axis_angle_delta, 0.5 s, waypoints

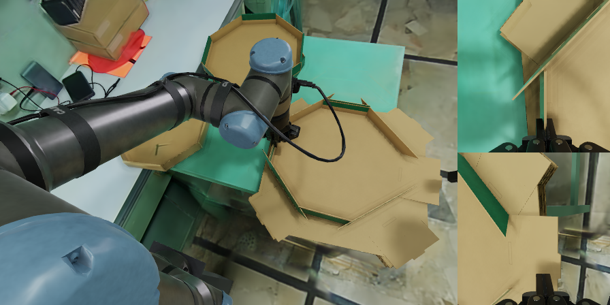R 454 -260 88, -3 57 -82, 4 -82 -57, 1. L 432 150 74, 0 0 -100, 6 -100 0, 3. Camera 91 13 751, 35 32 -88, 37 -91 -18

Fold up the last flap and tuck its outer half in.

right position: 0.2 1.2 -3.2; rotation: 0.01 -0.99 0.13 0.1; gripper: 4.2
left position: 0.0 0.0 0.0; gripper: 0.1
